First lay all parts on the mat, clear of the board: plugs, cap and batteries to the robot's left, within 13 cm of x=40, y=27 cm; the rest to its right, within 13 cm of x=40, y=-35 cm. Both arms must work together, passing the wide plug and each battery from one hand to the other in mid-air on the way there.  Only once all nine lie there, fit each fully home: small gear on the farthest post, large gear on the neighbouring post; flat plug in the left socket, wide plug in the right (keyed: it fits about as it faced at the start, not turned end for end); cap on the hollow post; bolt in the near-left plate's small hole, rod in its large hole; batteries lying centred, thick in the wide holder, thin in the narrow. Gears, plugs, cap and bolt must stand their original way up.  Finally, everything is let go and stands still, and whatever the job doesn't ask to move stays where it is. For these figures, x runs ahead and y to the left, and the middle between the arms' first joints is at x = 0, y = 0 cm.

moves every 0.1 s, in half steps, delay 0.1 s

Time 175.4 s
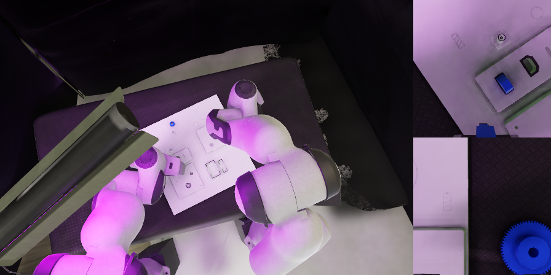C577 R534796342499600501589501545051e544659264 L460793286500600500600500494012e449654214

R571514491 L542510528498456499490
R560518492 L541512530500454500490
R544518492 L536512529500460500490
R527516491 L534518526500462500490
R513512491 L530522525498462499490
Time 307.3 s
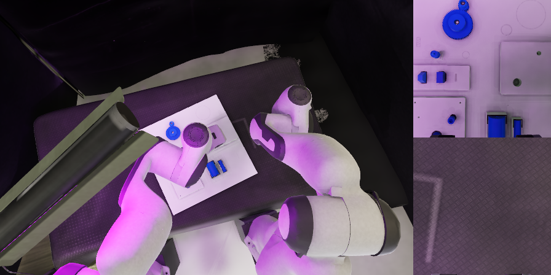C577 R568779331499600500589500546030e564649245 L494761299499600502589500546040e454650204

L488468490493502496500
L496486484493502496500
L499494483492502498500
L499494483492502498500
L499492487
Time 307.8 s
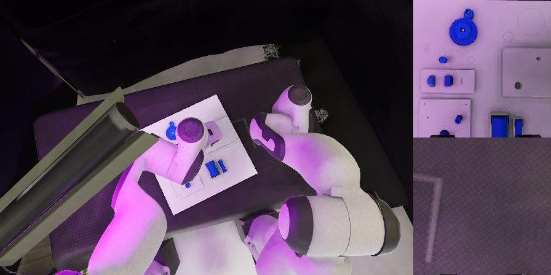C577 R568779331499600500589500546030e564649245 L492759299500600500589500546040e453650202

L500492492
L499492496
L501496498
hold
hold
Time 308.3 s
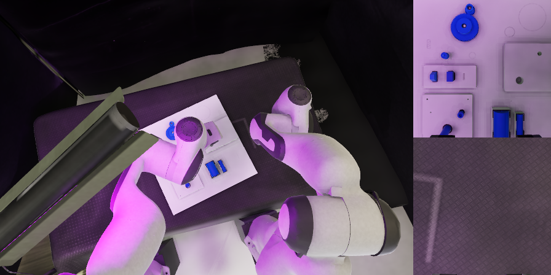C577 R568779331499600500589500546030e564649245 L492757298500600499589500546040e452649201

hold
hold
hold
hold
hold
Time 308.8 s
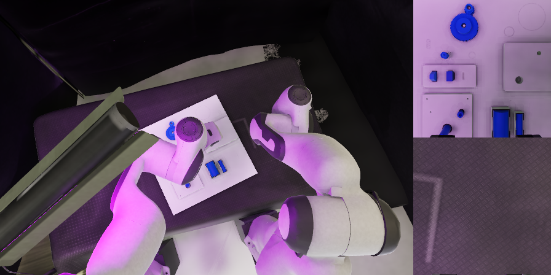C577 R568779331499600500589500546030e564649245 L492757298500600499589500545040e452649201

hold
hold
hold
hold
hold
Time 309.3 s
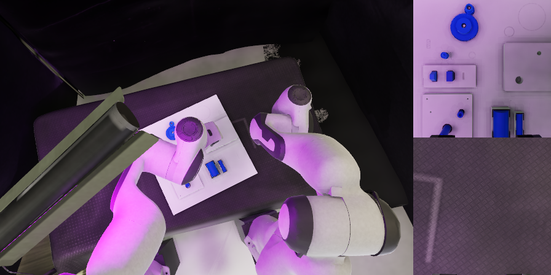C577 R568779331499600500589500546030e564649245 L492757298500600499589500545040e452649201

hold
hold
hold
hold
hold
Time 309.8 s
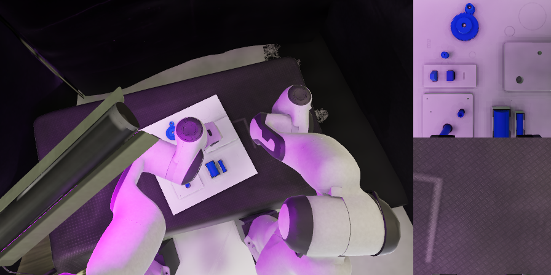C577 R568779331499600500589500546030e564649245 L492757298500600499589500545040e452649201

done
